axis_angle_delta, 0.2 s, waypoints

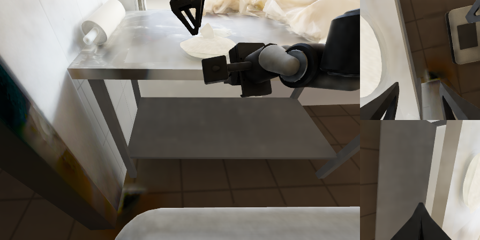R 426 -60 47, 62 30 -73, 73 13 67, 0. L 539 17 133, -6 -30 -95, -98 21 0, 47. Base. Camera 64 58 289, 70 0 -72, -1 -100 0

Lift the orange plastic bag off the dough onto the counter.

right position: 0.0 0.0 0.0; rotation: -0.82 0.57 -0.01 0.1
left position: 0.0 0.0 0.0; gripper: 4.7
base: 1.0 -0.1 0.0
